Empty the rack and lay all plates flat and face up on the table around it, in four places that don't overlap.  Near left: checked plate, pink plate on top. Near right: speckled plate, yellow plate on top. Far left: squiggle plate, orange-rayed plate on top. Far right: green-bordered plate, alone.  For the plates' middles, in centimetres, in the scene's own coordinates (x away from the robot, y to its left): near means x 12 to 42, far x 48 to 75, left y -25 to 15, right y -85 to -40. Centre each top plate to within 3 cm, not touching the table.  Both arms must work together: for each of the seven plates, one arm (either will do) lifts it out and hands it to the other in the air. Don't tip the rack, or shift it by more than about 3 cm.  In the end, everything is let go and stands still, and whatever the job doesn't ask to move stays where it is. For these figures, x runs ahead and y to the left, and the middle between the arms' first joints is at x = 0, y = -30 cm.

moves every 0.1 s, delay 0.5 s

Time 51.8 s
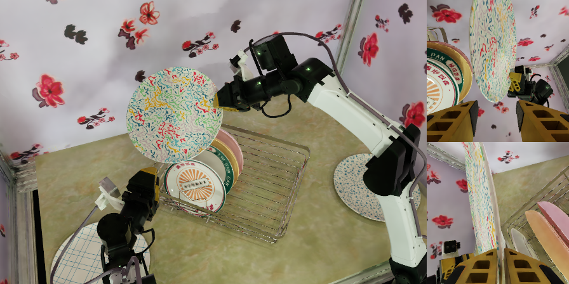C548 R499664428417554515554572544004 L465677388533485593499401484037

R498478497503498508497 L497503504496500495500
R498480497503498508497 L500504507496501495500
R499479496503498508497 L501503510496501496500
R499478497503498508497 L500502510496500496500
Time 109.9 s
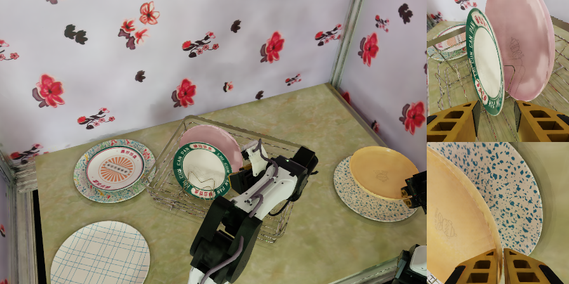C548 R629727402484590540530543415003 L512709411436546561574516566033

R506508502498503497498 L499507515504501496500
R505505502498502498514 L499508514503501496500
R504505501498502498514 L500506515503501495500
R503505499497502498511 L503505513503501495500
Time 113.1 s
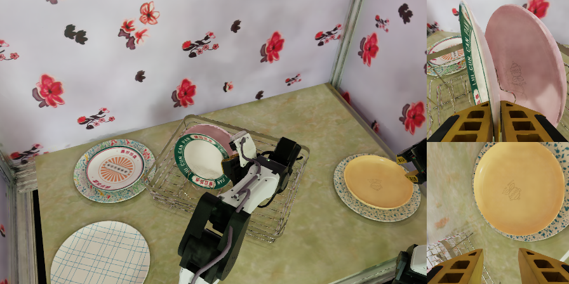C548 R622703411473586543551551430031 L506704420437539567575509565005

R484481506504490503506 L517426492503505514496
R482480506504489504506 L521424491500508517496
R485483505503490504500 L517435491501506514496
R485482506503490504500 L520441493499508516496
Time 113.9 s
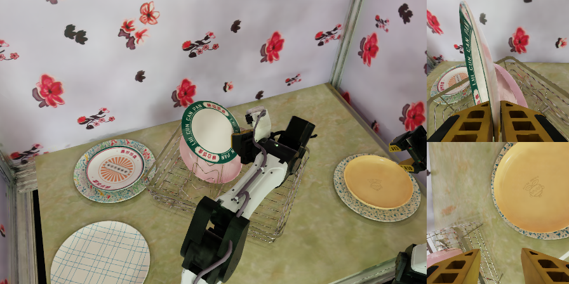C548 R617697415466583544557556440037 L512684424439529573579522557005

R479478508504487504500 L539482514491518521496
R479479507504487504500 L541493519491520521496
R479479506504487505500 L544491522493522518496
R479478506505487505500 L543487521496523515496
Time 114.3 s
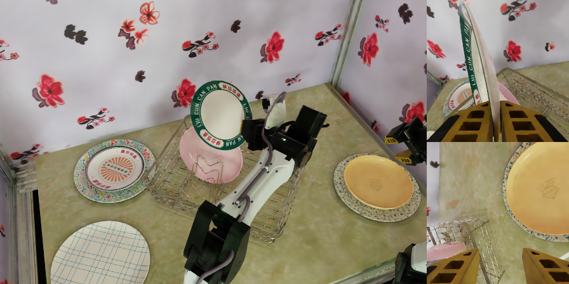C548 R614693419461581544561558446040 L518671424443525578580537547005

R479478507505487505500 L543483520499524513496
R479478507505487504500 L541485518500524513496
R479478507505487504500 L540488518502525512496
R479478506505487505500 L537494516502525512496
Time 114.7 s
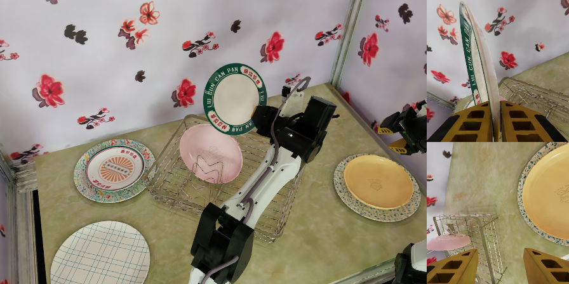C548 R609688423455578543565562455042 L525668428450523584575560528005

R479479506504487505500 L534501515502526512496
R479479506504487505500 L530497511504527511496
R478479506505487505500 L527484509508527509496
R477480504505487505500 L521469506512527506496
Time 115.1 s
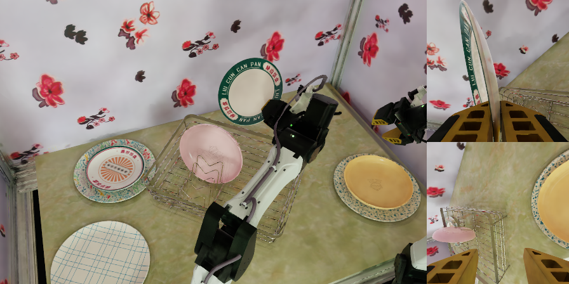C548 R604683428450575542568565465042 L533668433464524590566575506005

R477480504505487505500 L519453505515527503496
R477481505505487505500 L518446503518527501496
R478481506505487505500 L519445502519528501496
R477482506505487505500 L519452499519528502496
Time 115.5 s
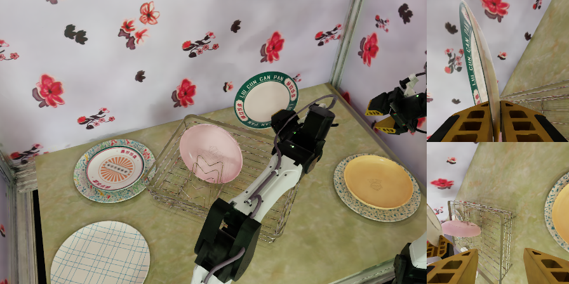C548 R600678432444572540569568475042 L541684437480531593548586481005

R477482506505487505500 L519457498518529503496
R475483505505487505500 L519458497518528502496
R475484505505488505500 L519454497519527501496
R480488501503490504500 L518445498519521497496
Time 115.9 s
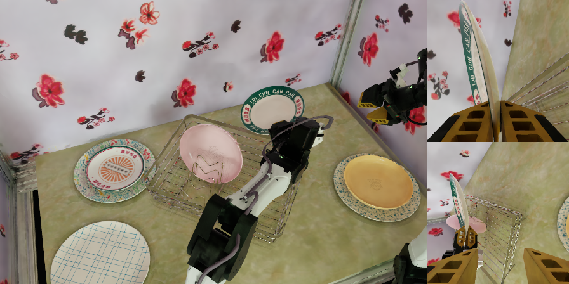C548 R594674436439569538570570486042 L542693438498535594529590467005

R482490501503492504500 L518439498520517494496
R484491501503493504500 L517435498520514492496
R484492502503493504500 L515436498519512492496
R485491504504493504500 L513438499518511492496
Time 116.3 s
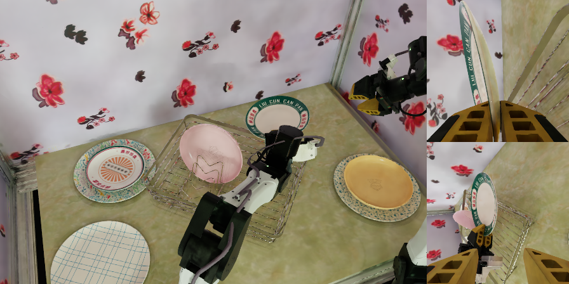C548 R588671440434566535569572496042 L543700437516537592510592461005

R488491504504494503500 L511439500517509492496
R489492504504495503500 L511440500516508491496
R488493504504496503500 L511440499516508491496
R488494504504496503500 L511440499516508491496
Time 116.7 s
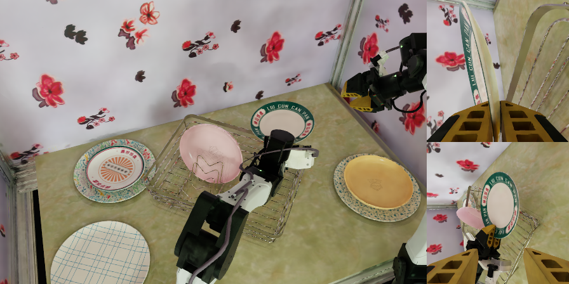C548 R584670441431565532569573501042 L544703436526536589500593462005

R490495504504497503500 L510440499516507491496
R493496503502498503500 L510439500516506490496
R495497502501498503500 L510438501516505490496
R496498501500498503500 L510437501516505490496
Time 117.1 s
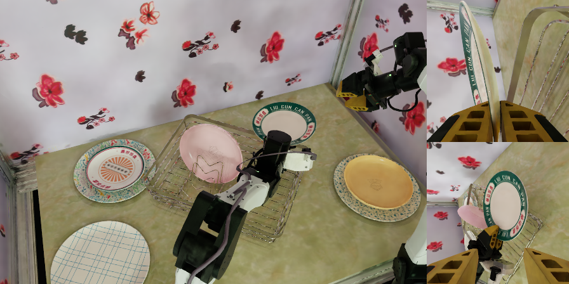C548 R581671442430564530568573503042 L544704435530536588497593463005

R496498500500498503500 L510437501516504489496
R496498500500498503500 L510437501516504489496
R496498500 L509441502515503490496
R497499500 L507454502512503492496
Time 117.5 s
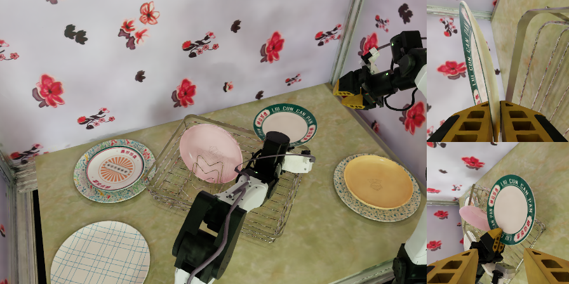C548 R579670443429563531568573506042 L545704435532536587495593463005

R498499500 L506472503508502494496
L505488503504501497496
L503496503
L502498503
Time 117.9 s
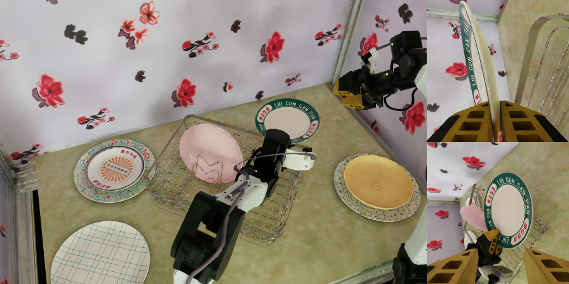C548 R579670443428562531567574507042 L545698435535531588497595468005

L502499502
L501502502
L501505501
L501507501
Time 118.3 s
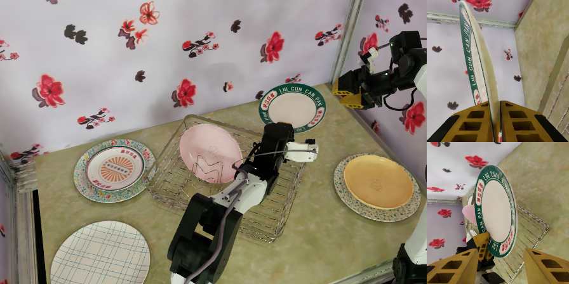C548 R578670443427561530566575507042 L547689435538522590501597476005

L501507501
L500508501
L500508501
L500509501
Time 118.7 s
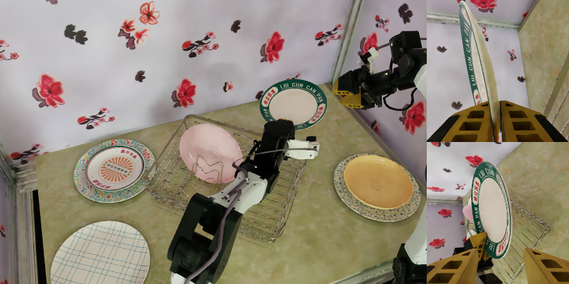C548 R578670443427561530566575507042 L547687435539520590502597478005

L500508501
L499508501
L499508501
L499508501
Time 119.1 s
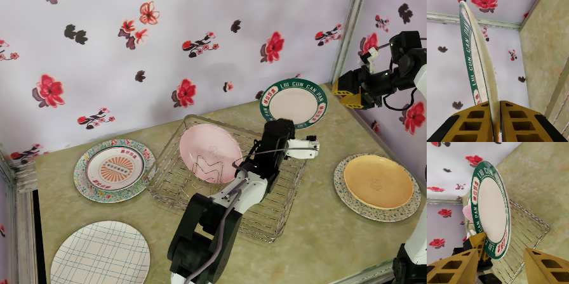C548 R578670443427561530566575507042 L547686436539519590503598478005

L500506500
L500504500
L499502500
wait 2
R499504502499499500500
R497507503497498500500
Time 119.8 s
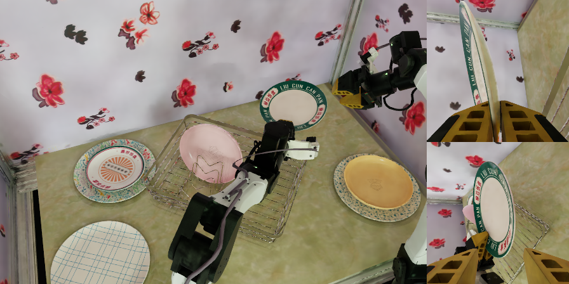C548 R578670443427561530566575507042 L547688436539520590502597477005

R496511504495497501500
R495512504494497502500
R495509502494496502500
R494506500494495503500
R492505499495495503500
R490507498496495503500
R486507497497496502500
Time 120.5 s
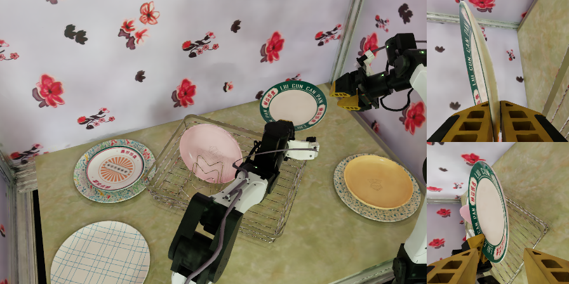C548 R577674445427562527566575505042 L547688436539520590502597477005

R483507497498497501500
R484507499
R488509501
R494507502
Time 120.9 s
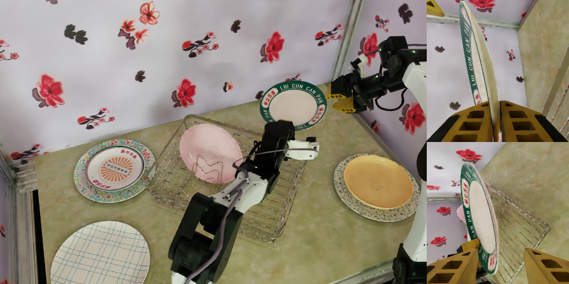C548 R576679447425562521564577502042 L547688436539520590502597477005

R498505502
R500503501499502501489
R500503500499501500489
R500502499499501500476
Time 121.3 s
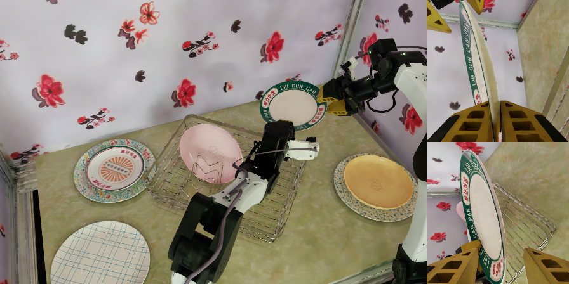C548 R571680446424562518564577504042 L547688436539520590502597477005

R500500499499501500481
R500500499499501500486
R500500499499500500495
R500500499500500500491
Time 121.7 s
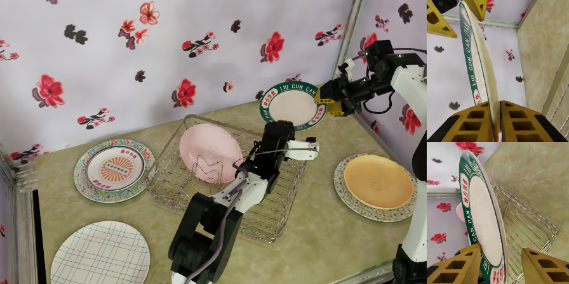C548 R569682447423562518563577504034 L547688436539521590502597477005

R499500499500500500494
R499499499
R499499499
R499499499
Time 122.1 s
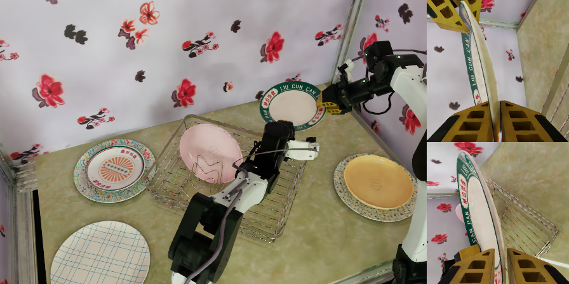C548 R569682447423562518563578503008 L547688436539521590502597477005

R499499499
R499498499 L500501500501500500540
R499497499 L501502499501500500540
R499494499 L500503500501500500534
R500492500 L500506500500500500509
R501490500 L496506493
R502488500 L494506486
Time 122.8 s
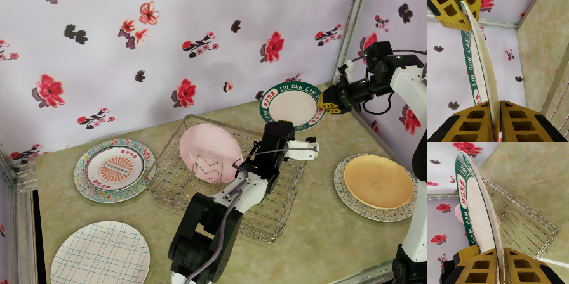C548 R570683447424562518563577502004 L547688436539521590503597476011

R501487500 L489504475
R501486501 L485492466
R503493508501502501497 L483470462504500498500
R506496516501503502497 L485464461505500497500
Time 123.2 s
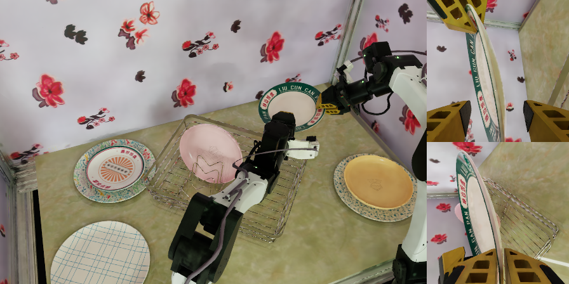C548 R569683447424562518563577502004 L547687436539519590503597478051

R508503521500504503497 L490458466506501496500
R509507527500505503497 L494454469506501496500
R509507527501506503497 L497455473506501495500
R511505529502506503497 L497455474506501495495
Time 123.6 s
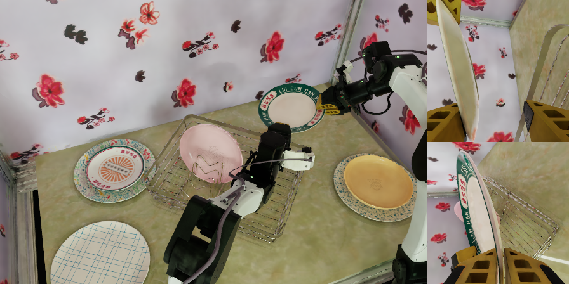C548 R569682446424563517564577501004 L544692430538523589501597474051

R512504529503506504497 L498458475505501495495
R512506529503506504497 L498460476504501495500
R513507530503506504497 L498460476504502495500
R512507529503506504497 L497459476503502495500
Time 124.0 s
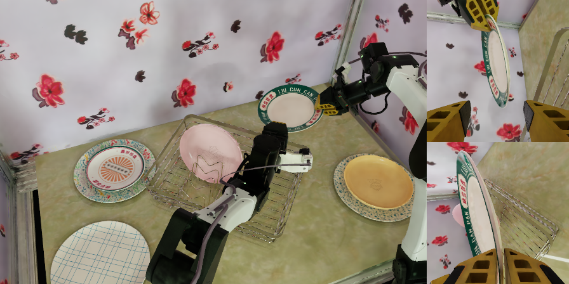C548 R569686449424563516564577497004 L540680421540517590504598480051

R512508528502506504497 L498459477503502495500
R512509528501506504497 L499458476502502495500
R512510528501506504497 L501455476503503495500
R512510528502506504497 L500450477504503494500
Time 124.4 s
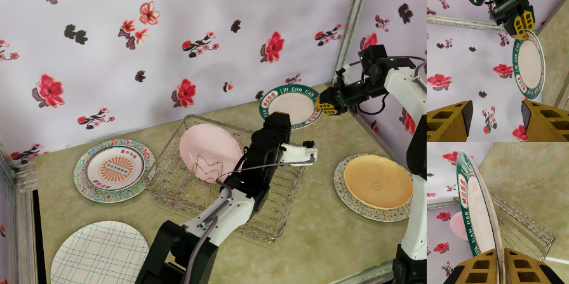C548 R571690454424563519563578493004 L540666416542507591509599488047

R512508528503506504497 L499447476505503494494
R513507528503506504497 L498447476505503493494
R513509527503506504497 L499449475504503494500
R513512527502506503497 L499451475504503494500
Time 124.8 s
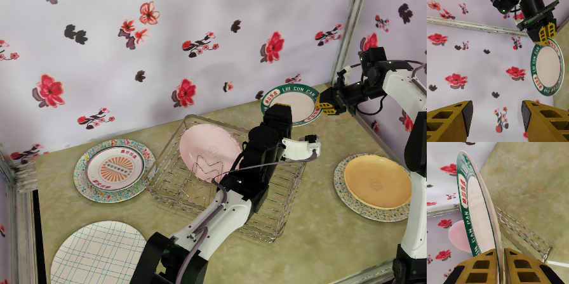C548 R573695460425562522561578487004 L540653411543499590514599494047

R513512527502506503497 L498451474504503494500
R513513526502505503497 L498452474504503494500
R514513527502506503497 L497452474504504494500
R515512527503506503497 L497452473504504494500
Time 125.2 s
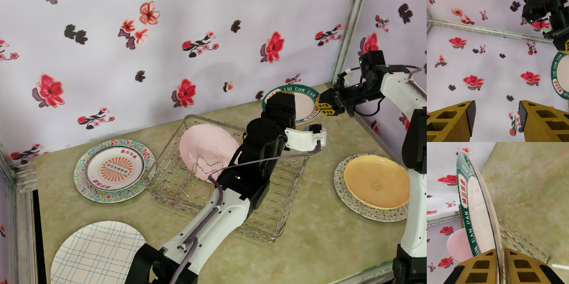C548 R574699465425561525559579484004 L539640407544491589519598501042

R515510527504506503497 L496453473504504494500
R515510527504506503497 L496453472504504494500
R515513527504506503497 L496453472504504494500
R514514526503506502497 L496455472503504494500
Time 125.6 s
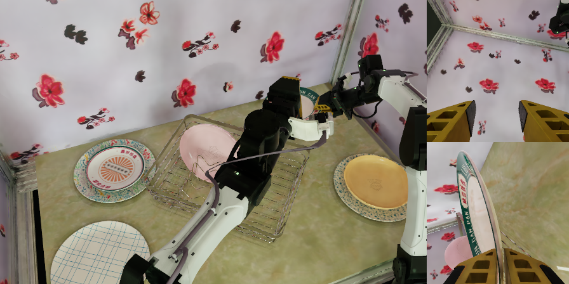C548 R575705469425561527557579479004 L540625402545481587524597508042

R514517525503506502497 L496457472503504495500
R514517523503506502497 L495462474503503495500
R515515522503505502497 L495468476502503496500
R515512519503505501497 L496478481500503498500
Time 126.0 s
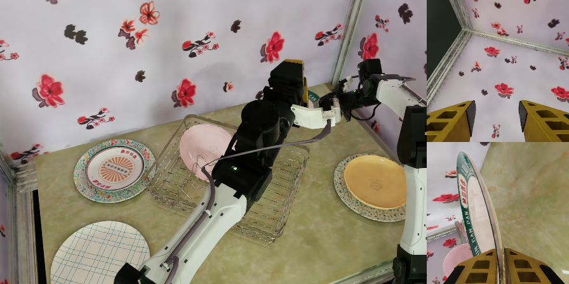C548 R577710474426560530555580475004 L539611397546472584531594515042

R514514517503504501497 L497482483499503498500
R513514516503504501497 L497485484499503499500
R513515515503504501497 L498486484499503499500
R513516513502504500497 L499488485499503499500
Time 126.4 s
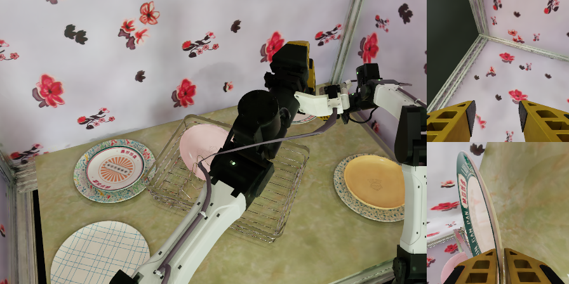C548 R578716478426559532552581473004 L538598391546463581537591521042

R513516512502504500497 L499489486499503499500
R513512512502503500497 L499492488
R513512511502503500497 L499493489
R513513510502503500497 L499493489498502499500
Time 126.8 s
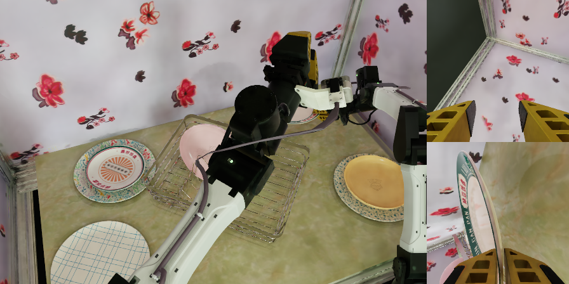C548 R579719480426558534551581472004 L537592389545460579539589523042

R512512510503502500497 L500493489498502499500
R512511509503502500497 L500495490498502500500
R512510509503502500497 L500497491498502500500
R512508509502502500497 L500499493497502500500
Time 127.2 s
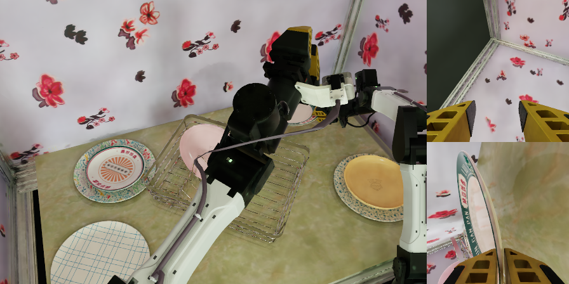C548 R579722481426558535550581471004 L537589387545457578540588525042

R512507509502502500497 L501501494497502501500
R512506509502502500497 L501501494497502501500
R512504509503502500497 L501501494497502501500
R510502508503502500497 L500500493497502500500
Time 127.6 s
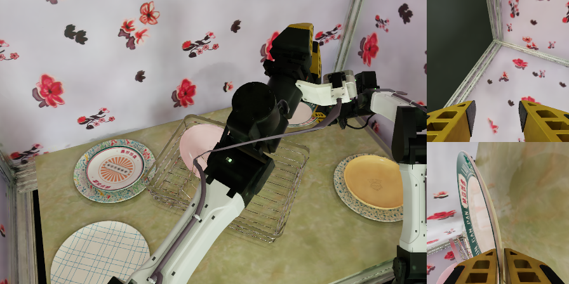C548 R579724481426558535550582471004 L537586386545456577541587526042

R506499506503501500497 L499498494
R501497504 L497496494
R498498502 L497496496
R498499501 L498498498
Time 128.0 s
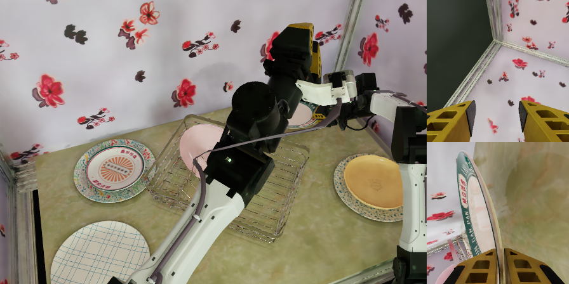C548 R580726482426558535550581470004 L537587386546457578541588525042

R498499500
R498498500 L501502502
R498498500 L501502502
R499498500 L501502502
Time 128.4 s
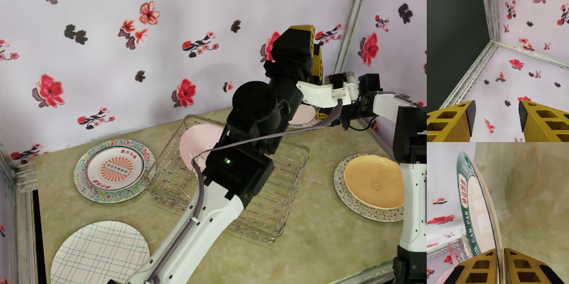C548 R583726483427557538549582471004 L537587384547459578541588522042

R499498500 L501501502
R500498500 L501502502
R500498500 L501502502
R500498500 L501502502
R499498500 L501502502
R499498500 L501502502
L501501501
R500498501 L501502501
L501501501
R500498501 L501501501
L501501501
L501501501
L501501501
L501501501
L501501501
L501501501
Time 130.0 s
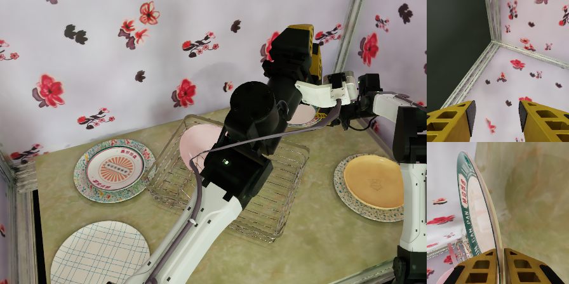C548 R583726484427557538549582471004 L537586383547458578542588522042

R500506499 L501501501
R501512499500500499497
R501520499
R501527498500500498497
R501535497
R502540494497500498497
R503537495497500498497
R503533495498500497497
R502524495
R502519495
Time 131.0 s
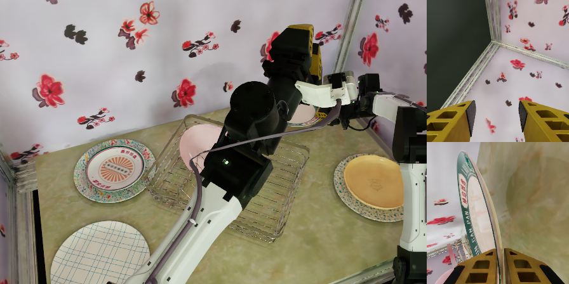C548 R583727485427556539550583474004 L537586383547458578542588522042

R502517495498501498514
R502516495497501499513
R502517494497501499510
R502518493496501499500
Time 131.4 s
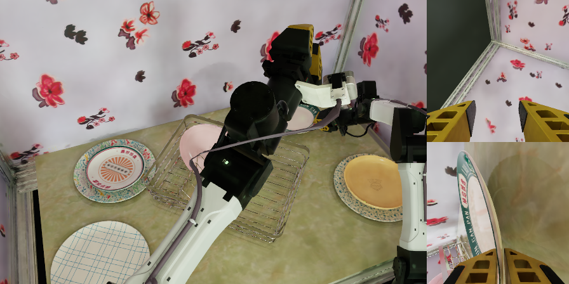C548 R583734484427557538550582473004 L537586383547458578542588522042

R501517493496501499500
R501513495497501499500
R501508498
R502504500
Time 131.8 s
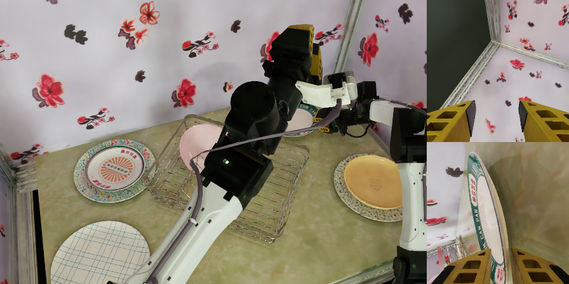C548 R583734485427557539551582475016 L537586384547458578542588522042

R508500497
R513497494
R519495490
R525489488
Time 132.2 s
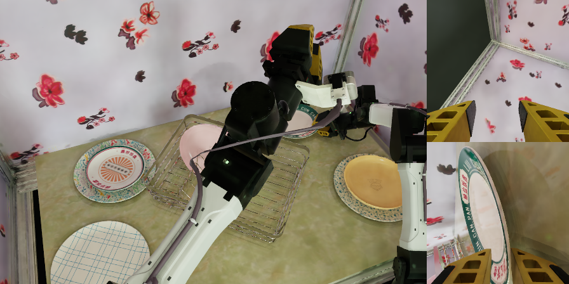C548 R583738483428558538551582473016 L537586384547458578542588522042

R528482486
R527477484
R519469484498499498500
R510460484499498496500
